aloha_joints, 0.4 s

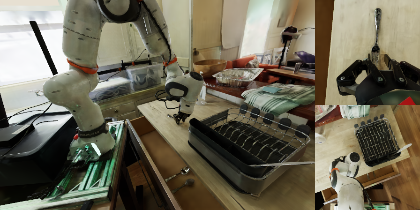R joints -7 28 18 -133 27 152 51, 459 146 22, -16 34 -93, 92 39 -1, 44. Camera 282 -537 497, 6 90 -44, 99 -11 -11
[-0.131, 0.485, 0.311, -2.325, 0.474, 2.644, 0.887, 0.49]

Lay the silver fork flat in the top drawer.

[-0.140, 0.481, 0.321, -2.334, 0.483, 2.667, 0.882, 0.49]
